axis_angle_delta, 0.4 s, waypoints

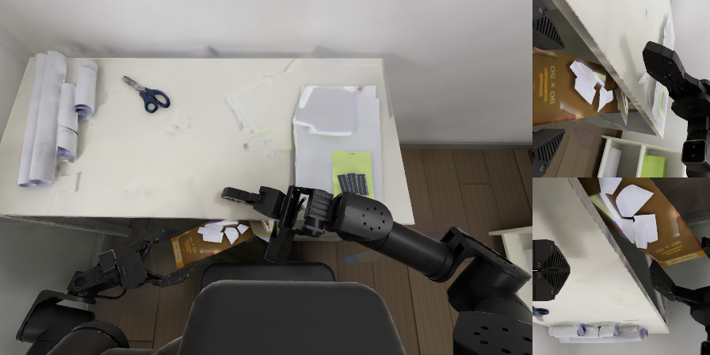R 317 113 45, 29 81 -51, 13 50 86, 0. L 184 216 -25, 40 -84 -37, -89 -45 5, 90. Camera 147 9 724, 30 0 -95, 1 -100 0

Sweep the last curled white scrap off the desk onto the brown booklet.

right position: 1.4 -2.0 0.1; rotation: -0.01 0.06 -1.00 6.0
left position: -0.2 0.7 0.2; rotation: -0.16 -0.10 -0.98 3.2; gripper: 7.0
